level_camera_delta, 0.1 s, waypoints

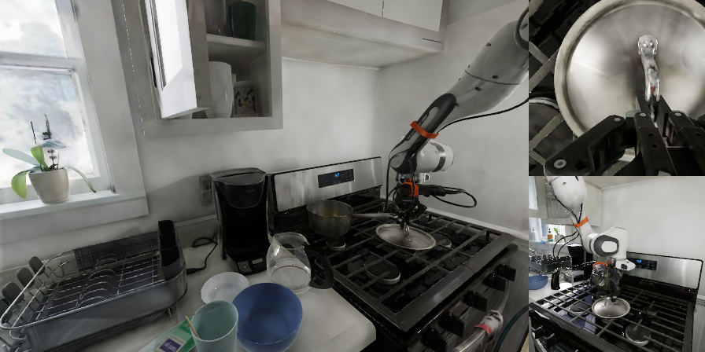R 533 394 766, -1 100 -5, -97 0 26, 13. Camera 481, -1 23 97, 100 4 0

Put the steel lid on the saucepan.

R492462537500498500487
